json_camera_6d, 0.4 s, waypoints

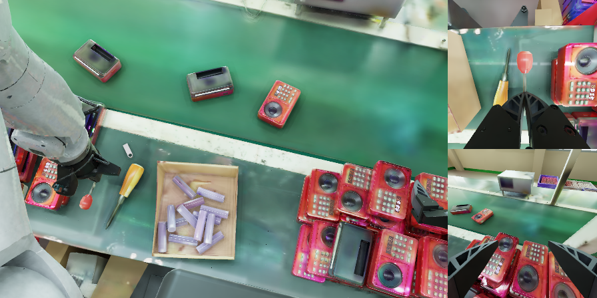R 400 72 700, -1 -54 84, 100 -3 -1, 89. L -281 63 843, -2 41 91, -97 -22 8, 4. Camera 885, 0 -36 -93
{"right": {"position": [0.400, 0.072, 0.700], "rotation": [-0.029, -0.844, -0.536, 1.000, -0.029, -0.008], "gripper": 0.089}, "left": {"position": [-0.281, 0.063, 0.843], "rotation": [-0.237, 0.883, -0.405, -0.971, -0.223, 0.081], "gripper": 0.004}}

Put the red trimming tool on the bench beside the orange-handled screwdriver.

{"right": {"position": [0.400, 0.072, 0.700], "rotation": [-0.029, -0.844, -0.536, 1.000, -0.029, -0.008], "gripper": 0.089}, "left": {"position": [-0.285, 0.087, 0.895], "rotation": [-0.241, 0.878, -0.414, -0.970, -0.225, 0.087], "gripper": 0.000}}
